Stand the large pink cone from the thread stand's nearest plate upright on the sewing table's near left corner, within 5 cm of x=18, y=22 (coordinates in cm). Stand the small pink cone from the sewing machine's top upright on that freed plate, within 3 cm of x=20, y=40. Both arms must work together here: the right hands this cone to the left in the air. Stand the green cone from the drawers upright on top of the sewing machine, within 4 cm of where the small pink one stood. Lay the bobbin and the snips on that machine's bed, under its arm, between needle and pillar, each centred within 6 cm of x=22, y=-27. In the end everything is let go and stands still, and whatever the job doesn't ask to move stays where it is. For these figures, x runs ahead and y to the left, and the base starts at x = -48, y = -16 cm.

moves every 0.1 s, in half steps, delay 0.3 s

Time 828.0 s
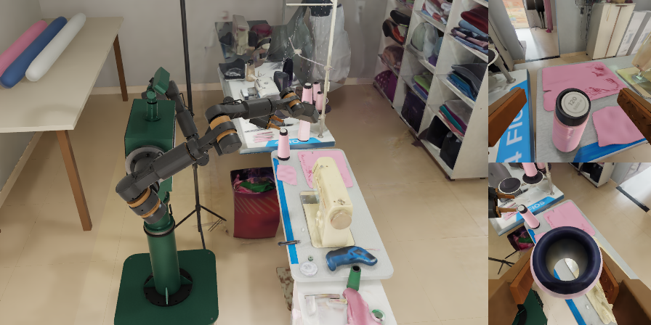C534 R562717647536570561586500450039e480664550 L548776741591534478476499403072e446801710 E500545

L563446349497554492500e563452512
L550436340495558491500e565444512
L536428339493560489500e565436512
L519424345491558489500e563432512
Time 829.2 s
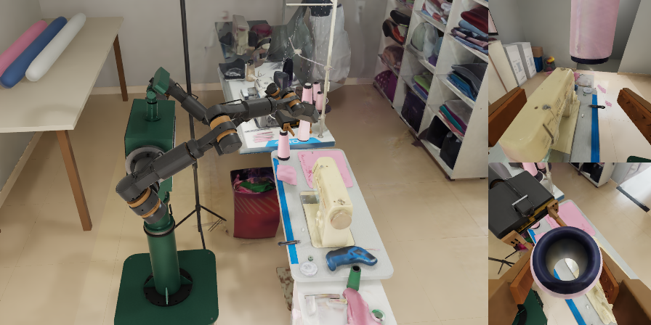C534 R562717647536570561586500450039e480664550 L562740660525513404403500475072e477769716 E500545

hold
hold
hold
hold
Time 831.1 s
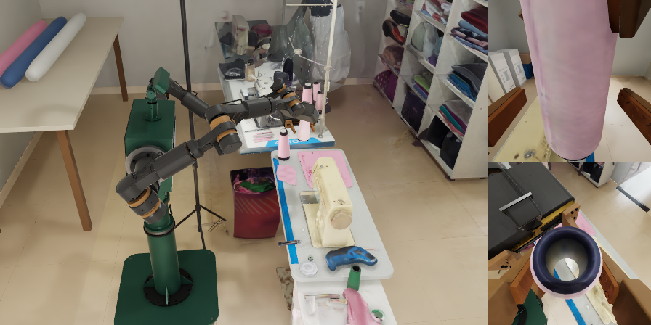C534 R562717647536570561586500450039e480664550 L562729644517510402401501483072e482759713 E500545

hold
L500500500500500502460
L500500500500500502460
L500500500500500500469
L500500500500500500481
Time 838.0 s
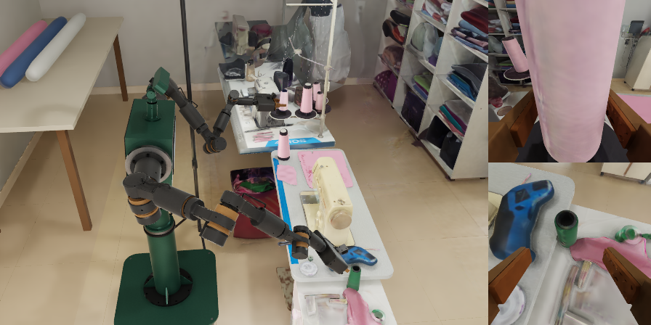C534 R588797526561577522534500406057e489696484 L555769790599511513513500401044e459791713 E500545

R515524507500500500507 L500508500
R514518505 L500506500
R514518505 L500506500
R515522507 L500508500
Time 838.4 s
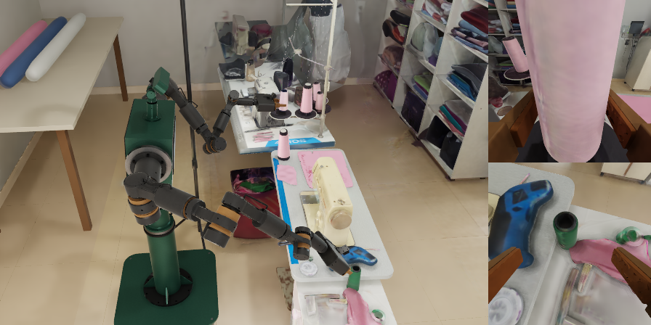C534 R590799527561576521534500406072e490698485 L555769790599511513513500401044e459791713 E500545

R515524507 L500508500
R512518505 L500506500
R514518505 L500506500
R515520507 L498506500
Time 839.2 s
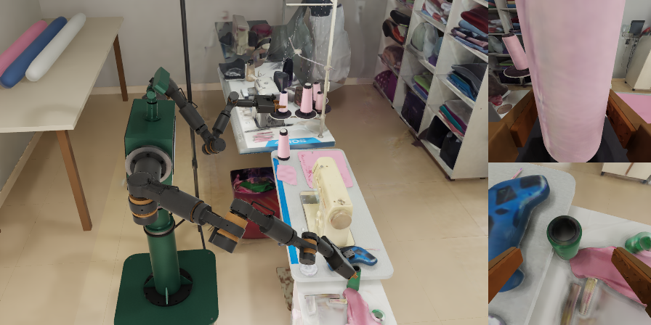C534 R597807529561576521533500406072e495706488 L555772791599510513513500401044e458792713 E500545

R510514505 L500504500
R510512503 L500504500
R508512503
R508510505 L500504500
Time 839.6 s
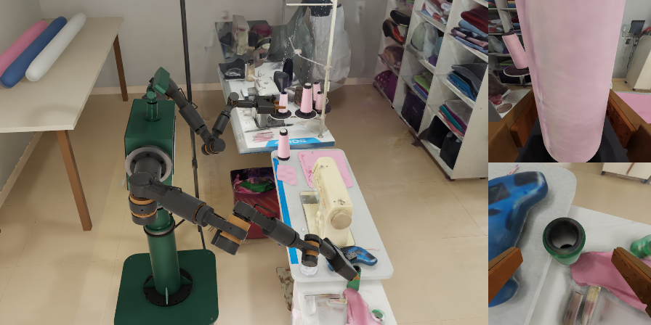C534 R599810530561576521533500406072e497710489 L555773791599510513513500401044e458792713 E500545

R506508505
R506508503 L500504500
R504508502
R504506502
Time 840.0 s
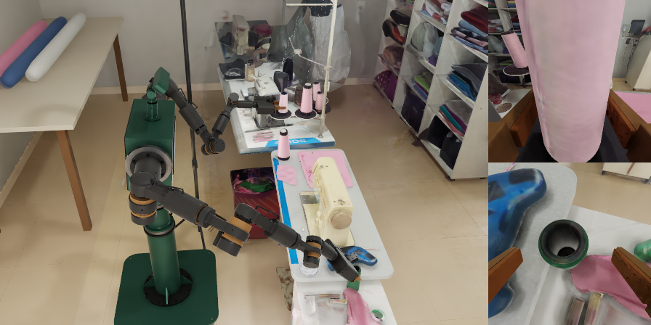C534 R601812531561576521533500406072e498713491 L555773791599510513513500401044e457793713 E500545

R504506502 L500502500
R504506502
R504506502
R504506502 L500502502
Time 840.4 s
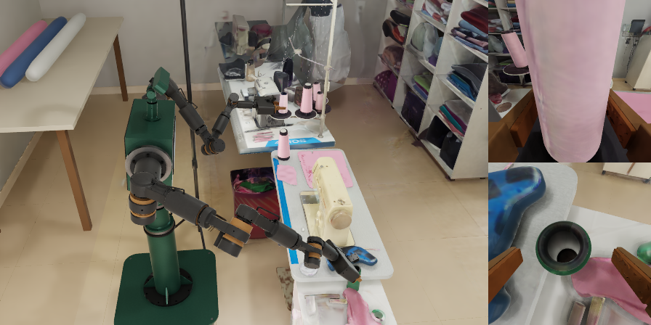C534 R602814531561576521533500406072e499714491 L555774791599510513513500401044e457793713 E500545

R504504502
R502504500 L500502500
R502504500
R504504502
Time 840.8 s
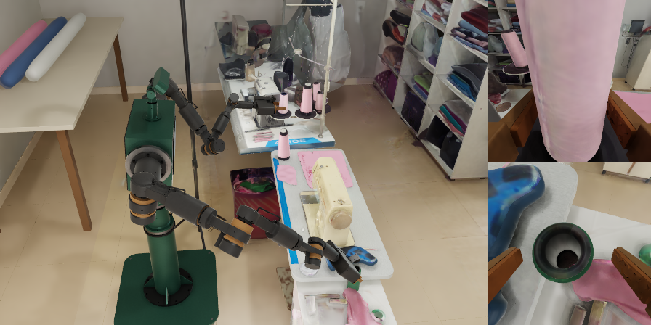C534 R603815531561576521533500406072e499715492 L555774791599510513513500401044e457793713 E500545

R504504502 L500502500
R502506502
R502506500 L500502500
R504504500
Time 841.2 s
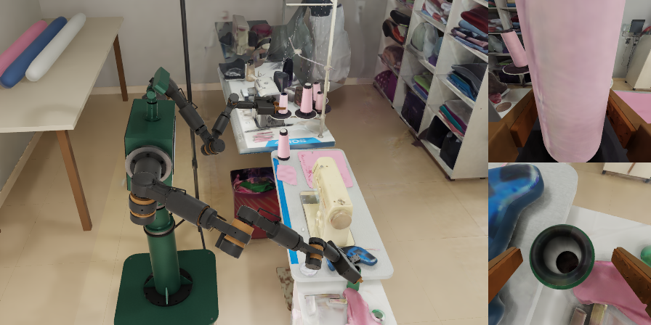C534 R603815532561576521533500406072e500716492 L555774791599510513513500401044e457793713 E500545

R504504502
R502504502 L500502500
hold
hold
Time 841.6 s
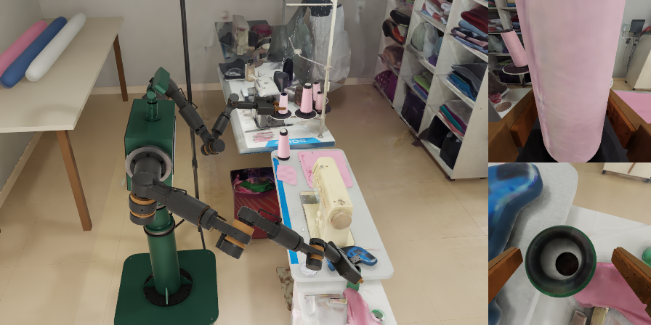C534 R604816532561576521533500406072e500717493 L555774791599510513513500401044e457793713 E500545

hold
hold
R500500500500500500460 L498500502500500500529
R500500500500500500460 L500500500500500500529
R500500500500500500463 L500500500500500500521
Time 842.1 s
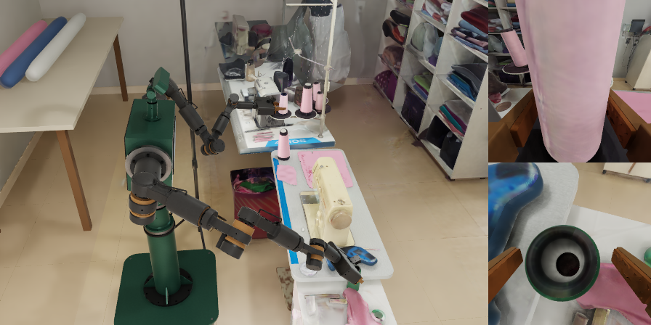C534 R604817532561576521533500406072e500718493 L555775791599510513513500401044e457793713 E500545

R500500500500500500475 L500502500500500500510
R500500500500500500486
R500500500500500500489
R500500500500500500489
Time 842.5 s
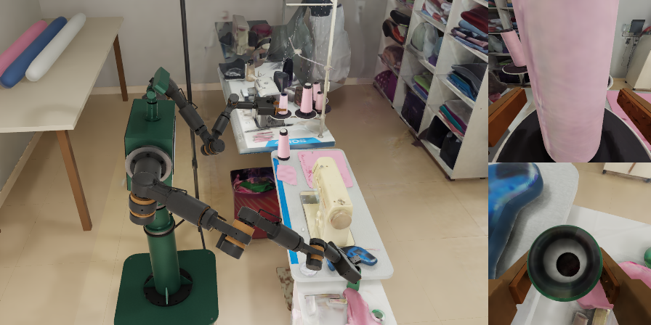C534 R604817532561576521533500406039e500718493 L555775791599510513513500401072e457793713 E500545

R500500500500500500489
R500490498 L490492499
R500482498 L480486498
R502478498 L476482498
R502476498 L476484498
R500486500 L488490499
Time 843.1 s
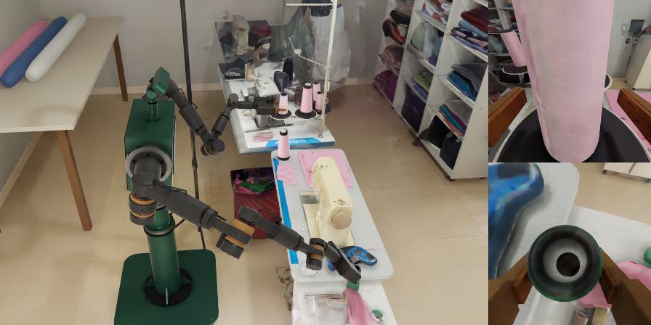C534 R604816532561576521534500406038e500717493 L554774790599510513513500401072e457793713 E500545

R500486498 L488490499
R500482498 L480486498
R500478498 L476484498
R500478498 L478484498
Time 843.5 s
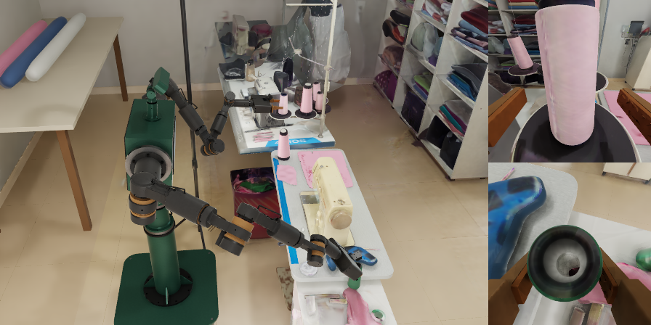C534 R604812532561576522534500406038e500714493 L550771790599510513513500401072e457793712 E500545

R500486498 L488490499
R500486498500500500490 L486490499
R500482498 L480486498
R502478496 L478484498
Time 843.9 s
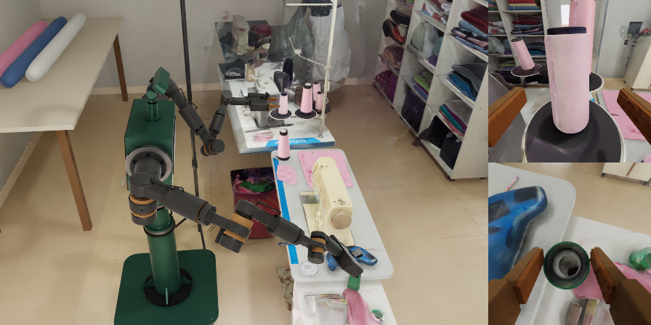C534 R604808531561576522534500406034e499711493 L546768789599510513513500401072e456793712 E500545

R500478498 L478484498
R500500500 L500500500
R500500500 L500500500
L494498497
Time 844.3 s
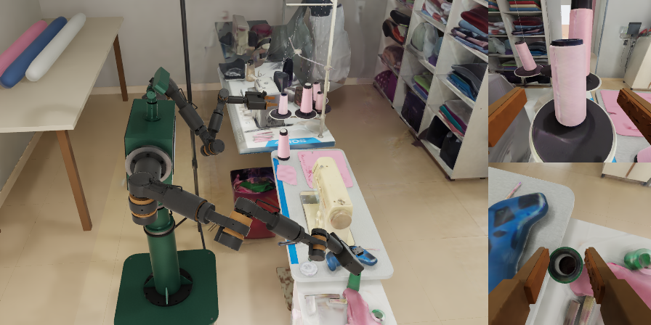C534 R604804531561576522534500406028e498708493 L542765789599510513513500401072e456793711 E500545

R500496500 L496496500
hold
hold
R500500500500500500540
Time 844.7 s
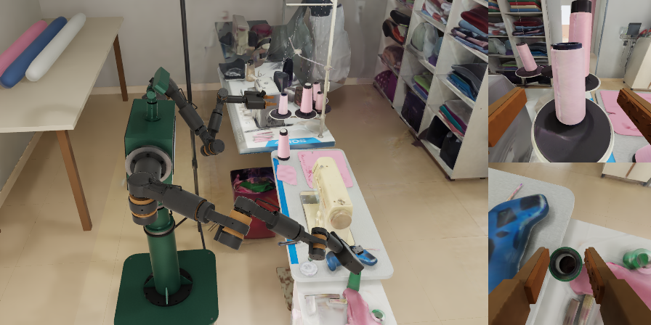C534 R604803531561576522534500406028e498707492 L541765789599510513513500401072e456793711 E500545

R500500500500500500540
R500502500500500500532
R500502500500500500520
R500514500500500500509
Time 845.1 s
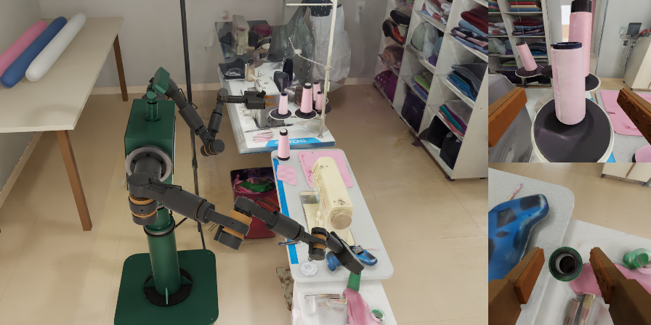C534 R604803531561576522534500406042e498708492 L541765789599510513513500401072e456793711 E500545

R500524500
R500526502
R500520502
R500520502
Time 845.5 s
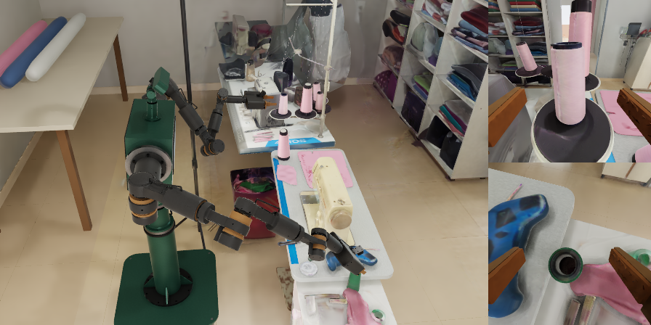C534 R604805531561576522534500406068e498708492 L541765789599510513513500401072e456793711 E500545

R500520500
R500518500
R500516502
R500514500
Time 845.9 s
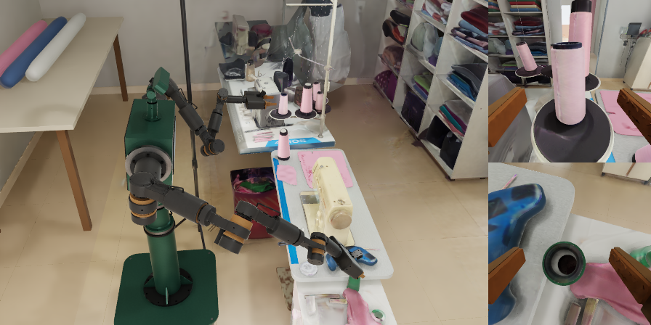C534 R604809531561576522534500406068e499712492 L541765789599510513513500401072e456793711 E500545

R500514500
R500510500
R500510502
R500510502
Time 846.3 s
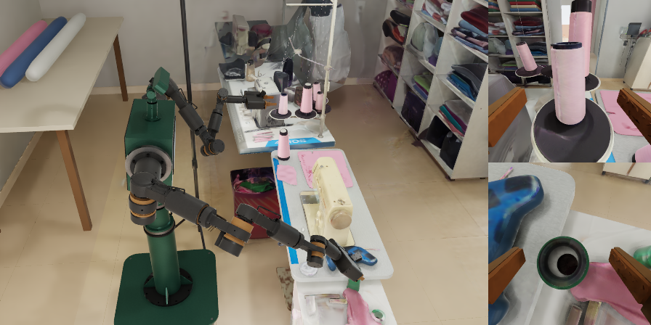C534 R604812531561576521534500406068e499714492 L541765789599510513513500401072e456793711 E500545

R500510500
R500508500
R500508500
R500508500
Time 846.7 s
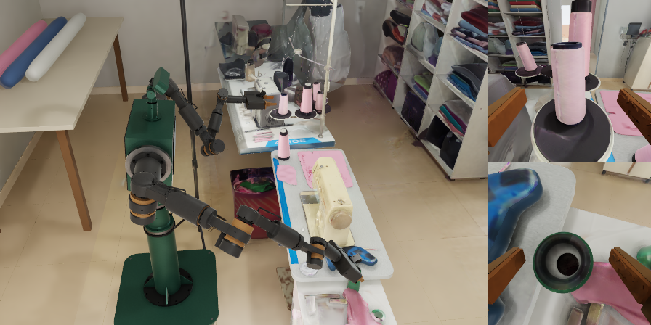C534 R604814531561576521534500406068e500716492 L541765789599510513513500401072e456793711 E500545

R500506500
R500506500
R500506500
R500506500
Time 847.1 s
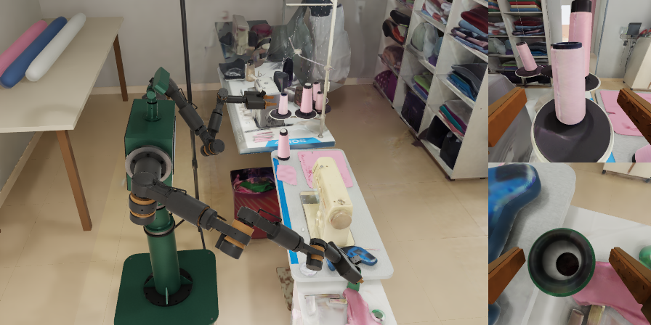C534 R604816531561576521534500406068e500717492 L541765789599510513513500401072e456793711 E500545

R500504502
R500504500
R500506500
R500506500
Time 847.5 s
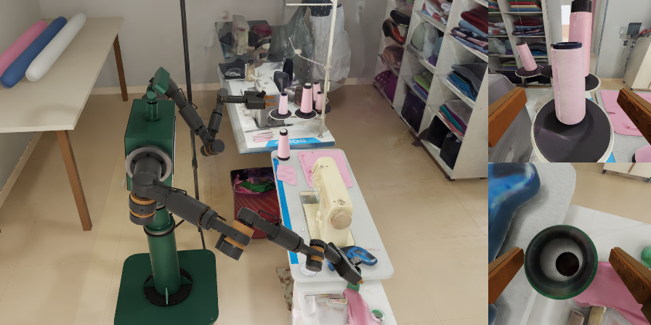C534 R604817531561576521534500406068e500718492 L541765789599510513513500401072e456793711 E500545

R500506500
R500506500
R500506502
hold
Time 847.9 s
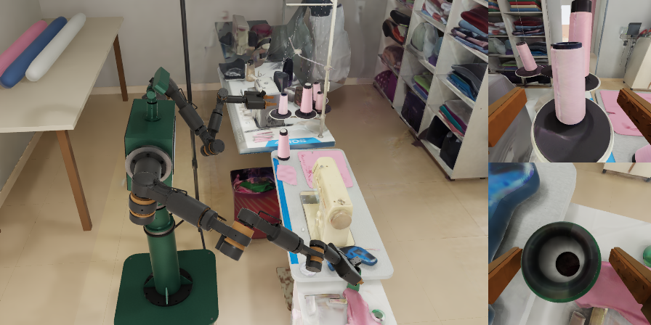C534 R604817531561576521534500406068e500719492 L541765789599510513513500401072e456793711 E500545

hold
hold
hold
R500500500500500500460
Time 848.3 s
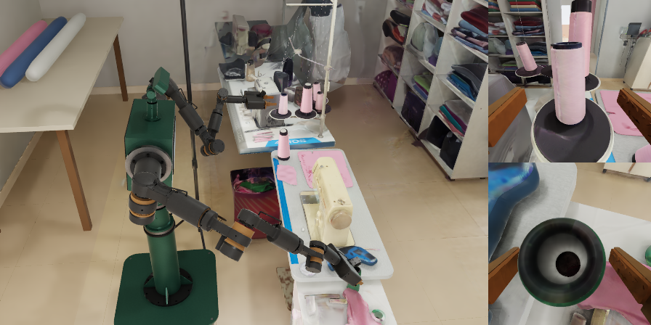C534 R604818531561576521534500406068e500719492 L541765789599510513513500401072e456793711 E500545

R500500500500500500460
R500500500500500500467
R500500500500500500479
R500500500500500500488
R502500500500500500488
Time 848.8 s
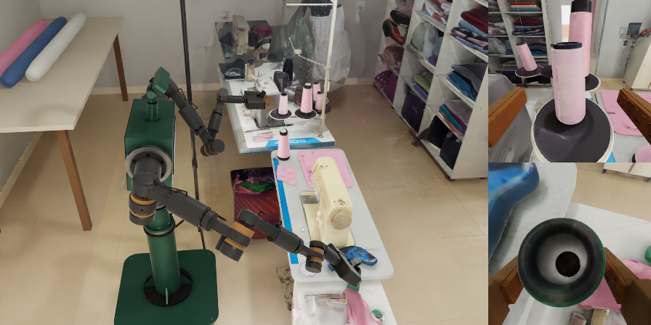C534 R604818531561576521534500406043e500719492 L541765789599510513513500401072e456793711 E500545

R502500500500500500488
R504488498
R506478497
R509474495
R509474495
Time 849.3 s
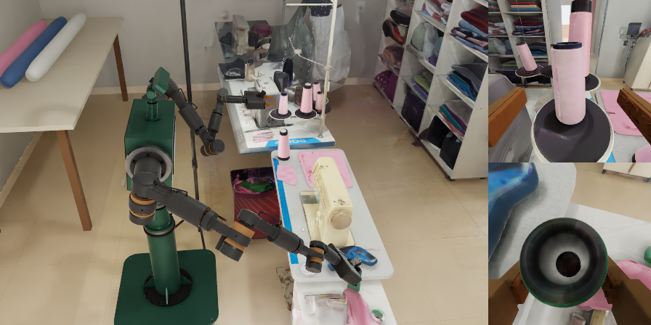C534 R604818531561576521534500406039e500719492 L541765789599510513513500401072e456793711 E500545

R508474497
R510474497
R511472495
R509474495
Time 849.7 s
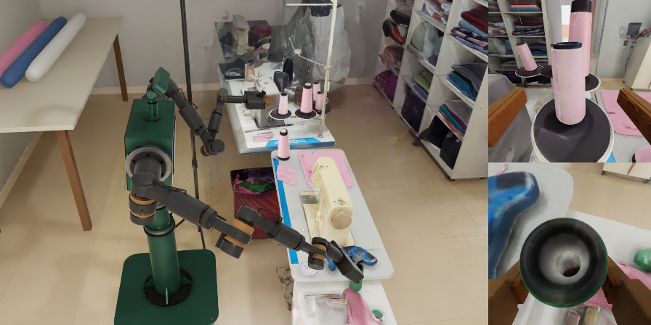C534 R606813530561576521534500406039e500716493 L541765789599510513513500401072e456793711 E500545

R504486498
hold
hold
hold
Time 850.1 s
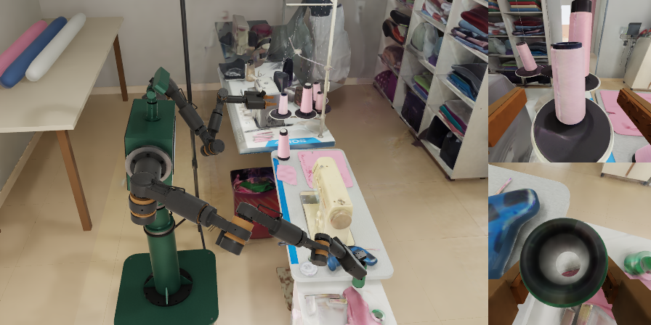C534 R607808529561576521534500406039e499713493 L541765789599510513513500401072e456793711 E500545

R503488514502498500490e502492504
R501450548504496500490e502464522
R500400584506494501490e500424544
R494358606504492500490e490392561
R484334605500494500490e477374572
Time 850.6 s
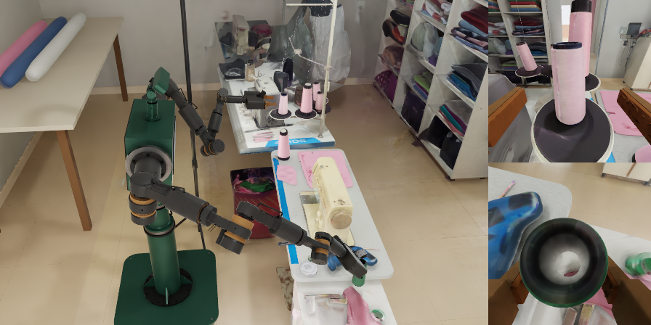C534 R607805531560576523534501406039e499710495 L541765789599510513513500401072e456793711 E500545

R476326588e459366576
R470328561496500498490e445370575
R467346533492504497490e437386566
R472378515494506495490e443414551
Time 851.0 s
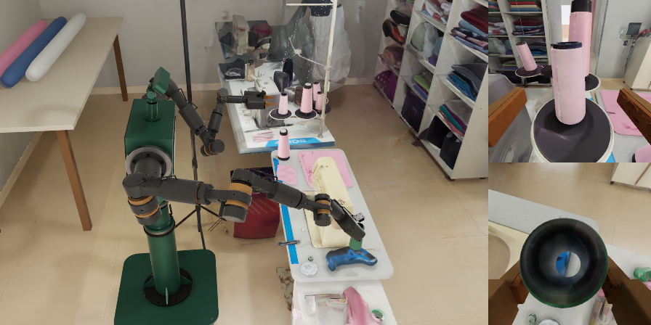C534 R604776552558577527538504407039e496689507 L541765789599510513513500401072e456793711 E500545

R483426506496506496490e461450530
R494470501e485482513
R498494500
hold
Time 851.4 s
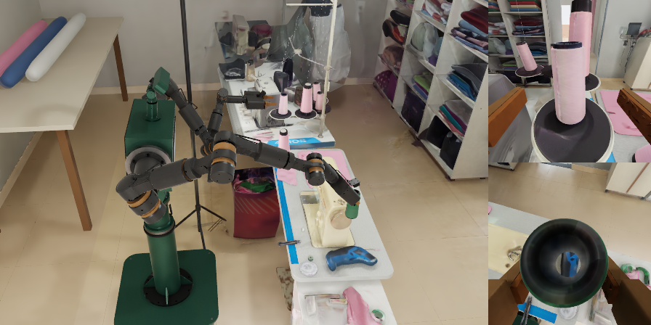C534 R598748559561576523534501406039e485668519 L541765789599510513513500401072e456793711 E500545

hold
hold
R496502558500492500490e505502531
R476506685500476500490e510502601
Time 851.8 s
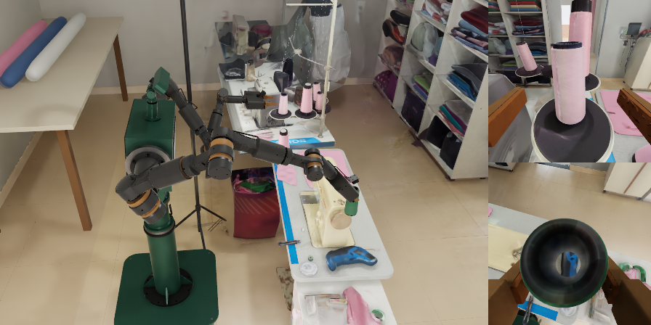C534 R598746559561576522534500406039e483666522 L541765789599510513513500401072e456793711 E500545

R446518776500464500490e506506651
R440522733498468500490e498510628
R468514603498484500490e497506558
R494504520
hold
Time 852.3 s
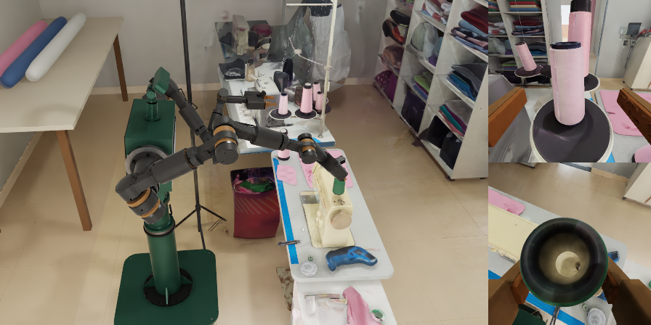C534 R590748597556576532550500413039e484667539 L541765789599510513513500401072e457793711 E500545

hold
hold
R500504498
R500508498
